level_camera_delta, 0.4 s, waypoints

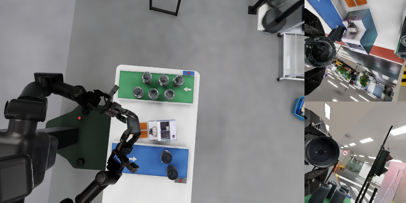R -96 996 -60, 47 -22 85, 50 87 -6, 69. L -99 1017 -37, 81 33 -49, 49 -83 25, 69. Camera 1283, -1 100 8, 100 1 0

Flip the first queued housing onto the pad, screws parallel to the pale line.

R499503500500500500459 L499500499500501500525
